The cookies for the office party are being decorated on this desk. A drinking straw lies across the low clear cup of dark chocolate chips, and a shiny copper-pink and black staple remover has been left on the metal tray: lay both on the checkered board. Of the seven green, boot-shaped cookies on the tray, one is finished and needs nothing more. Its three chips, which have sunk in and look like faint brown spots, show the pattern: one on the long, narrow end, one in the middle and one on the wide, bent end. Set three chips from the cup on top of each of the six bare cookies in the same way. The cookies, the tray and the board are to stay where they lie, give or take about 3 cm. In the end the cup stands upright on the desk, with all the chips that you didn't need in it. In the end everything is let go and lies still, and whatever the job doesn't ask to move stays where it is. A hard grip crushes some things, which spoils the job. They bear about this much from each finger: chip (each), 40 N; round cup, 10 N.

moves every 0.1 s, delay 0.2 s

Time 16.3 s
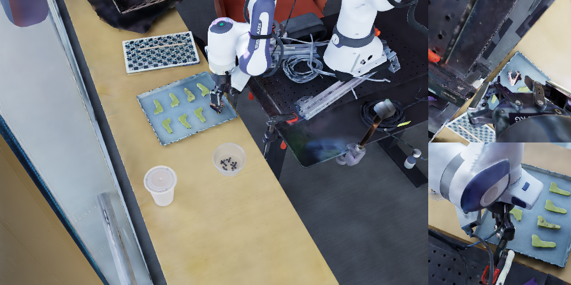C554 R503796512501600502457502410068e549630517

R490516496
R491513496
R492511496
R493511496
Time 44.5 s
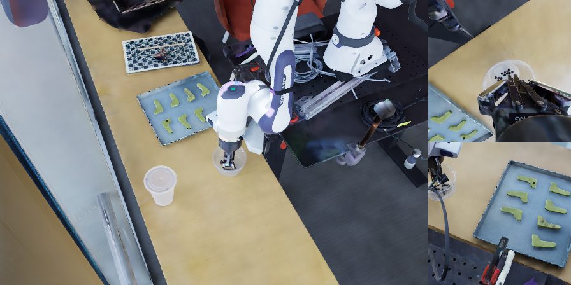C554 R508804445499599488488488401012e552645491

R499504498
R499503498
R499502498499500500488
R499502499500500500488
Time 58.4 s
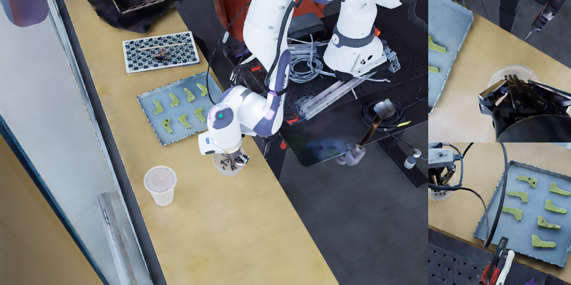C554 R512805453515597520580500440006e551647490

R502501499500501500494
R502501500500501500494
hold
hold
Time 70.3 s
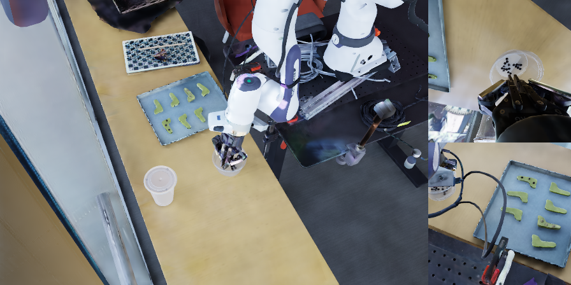C554 R504801444483597481575500434011e552644491

R495508497
R495507497
R496507497
R496508497
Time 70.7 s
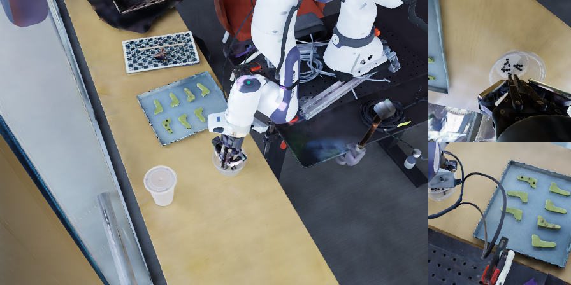C554 R504802444483597481575500433011e552645490

R497509497
R498508498
R498507499
R498506499
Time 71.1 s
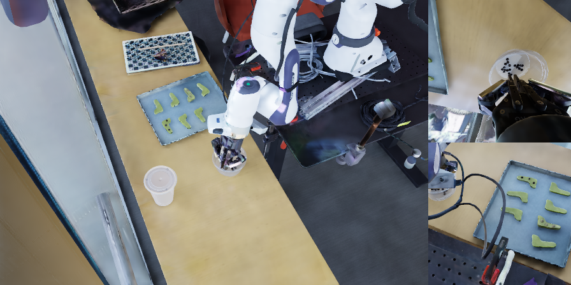C554 R503803444483597480574500433011e551647490

R498505499
R499505500
R499505500
R499504501501499500489
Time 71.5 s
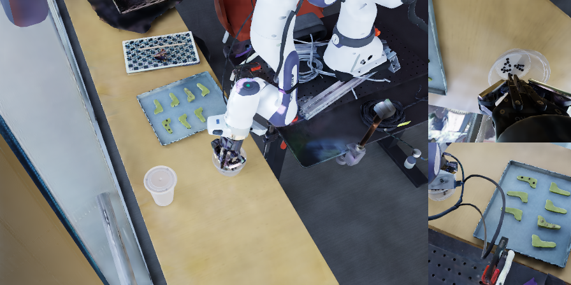C554 R503804443482596480574500433011e551648489

R500504501501499500489
R500504501501499500492
R501505502
R501505502
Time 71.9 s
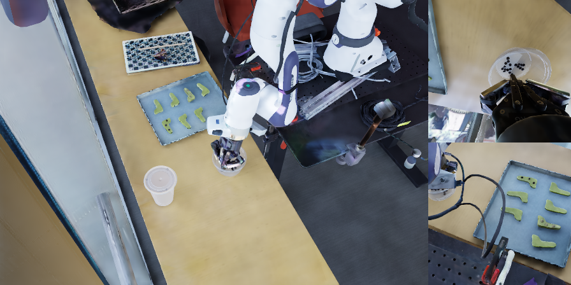C554 R502804443482596480574500433000e551648489

R501505502
R501505502
R501505502
R501504502
R501504502
R501504502
R501503502
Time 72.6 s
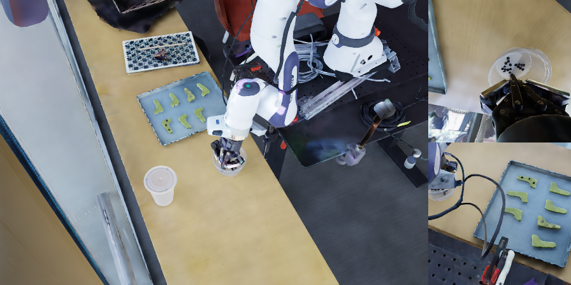C554 R502804443482596480575500433000e551648489

R501503502
R501503502
R501503502
R501503502
R501503502
R501503502
R501503502
R501503502
R501503502
R501503502
R501503502
R501503502
R501503502
R501503502
R501503502
R501501502501500498500e499499502
R500498501503500496500e500495503
R499492500506500494500e503488505
R498484500510500491500e505481508
R499474500512500489500e508475510
R499464500512501489500e511469512
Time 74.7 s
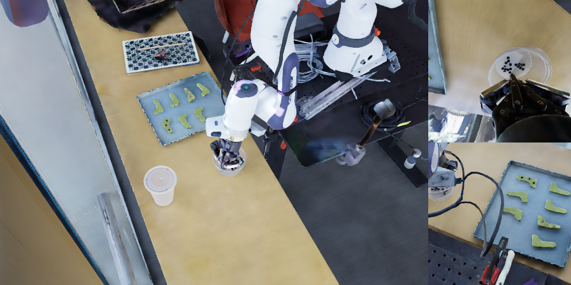C554 R502804443486598485575500434000e552647489

R501456499511501490500e512466514
R503453499509501491500e513466514
R504459500506501493500e511471513
R503468501503502496500e508477511
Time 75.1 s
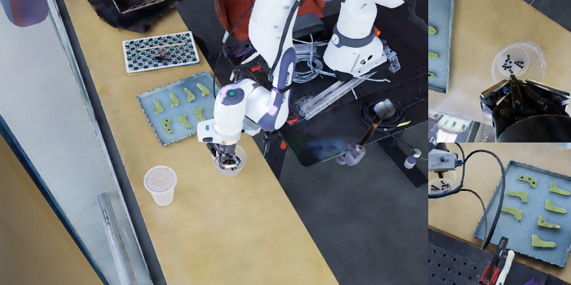C554 R502798443497600497575500434000e554643490

R503478502
R503484502
R503485501
R502485501
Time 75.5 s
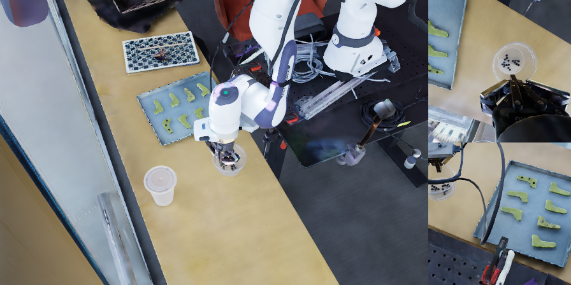C554 R502794443500600500575500434000e555639491

R502485501
R502486501
R502488502
R503491503
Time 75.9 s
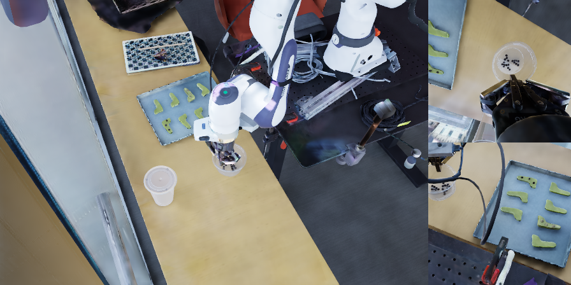C554 R502793443500600500575500434000e556638492

R503496503
R503499502
R501502500
R500502499
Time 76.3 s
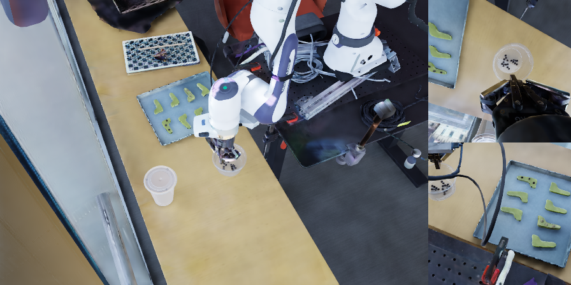C554 R503790444501600500574499433000e556636493

R498502499
R498502499
R498502499
R498502499
R498502499
R498502499
R498502499
R498506501495509507514
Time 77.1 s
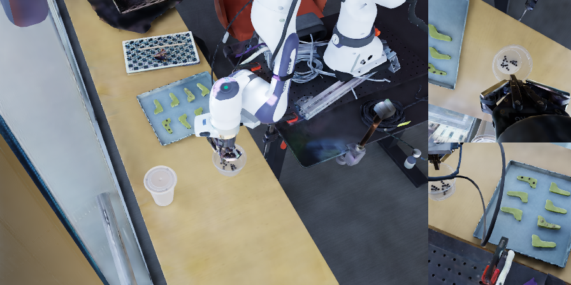C554 R503790444501600500574499433000e556636493

R499510502490519514510
R501517506486527520507
R506521509484531522500
R506524506488523515500
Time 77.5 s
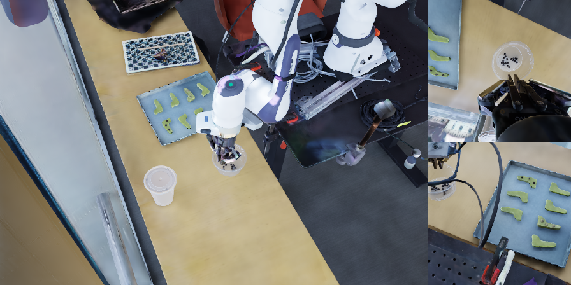C554 R501791443490599492564501423011e558637490

R501524503494513509500
R494518501498506505500
R487511501499504504500
R485505500499502503500
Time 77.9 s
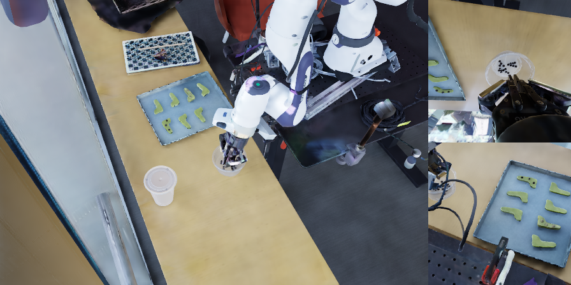C554 R506799444477596486549499413010e561642483

R488503499499502503500
R491502498
R492502499
R492504500
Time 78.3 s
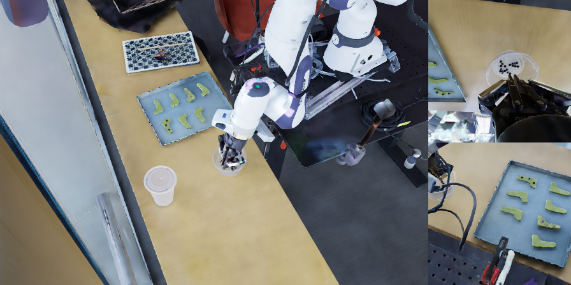C554 R504800444476596486548499412010e560644482

R492505500
R494507500
R495507500
R495506500
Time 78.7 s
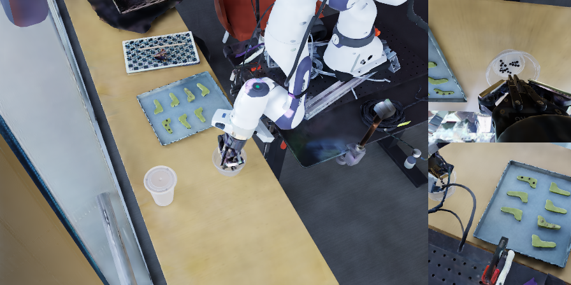C554 R503800445476596486547499412010e560644482

R495504499
R495503499
R495502499
R495503499
